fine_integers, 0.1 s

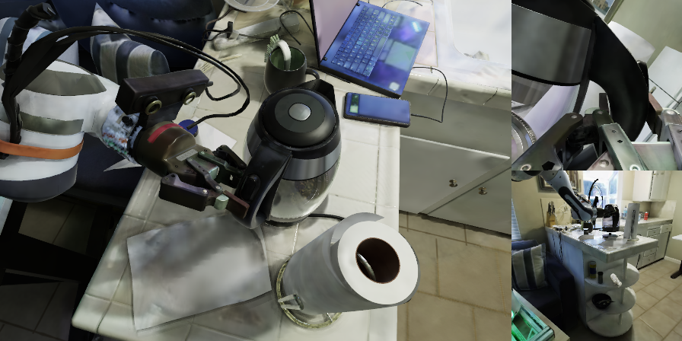R 830 -57 537, 81 -58 1, -50 -69 52, 37. Camera 834 -187 876, 2 45 -89, 100 -3 1
82962,-5677,53694,17860,-643,14991,3742

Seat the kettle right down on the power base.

83087,-5536,53506,17970,-641,15048,0
